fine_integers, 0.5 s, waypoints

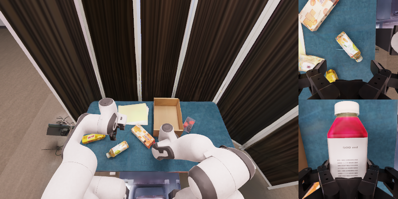R 328 -84 97, 0 -1 -100, -100 3 0, 59. L 324 251 306, -3 1 -100, -100 -1 3, 85. Camera -73 11 1156, 64 3 -76, 7 -100 2
32820,-8394,9687,21820,-22520,50,5872,32374,25076,30586,22195,-22010,-447,8494

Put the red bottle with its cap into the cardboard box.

32685,-8282,19206,21824,-22518,-10,1879,32373,25076,30586,22195,-22010,-448,8494
